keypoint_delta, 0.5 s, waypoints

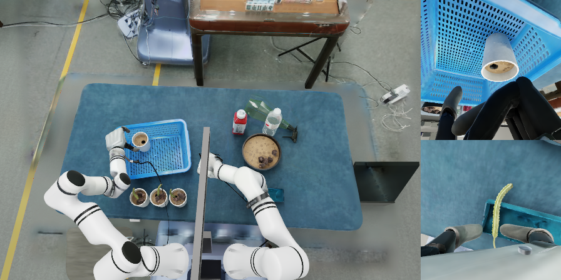R 156 1244 261, -18 97 -14, 97 20 15, 24, tips -5 99 115, -19 116 147, -21 81 87, -36 80 73, -52 81 66. L -363 1162 470, 50 80 32, -52 -2 86, 86, tips 5 73 140, 15 149 147, 23 71 93, 31 80 72, 46 87 62. Camera 1314, -1 93 38, 100 2 0

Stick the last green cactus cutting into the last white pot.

R500500500505501501496499500t500500499i500499500l500500500 L508531514477499515511495521i500500500
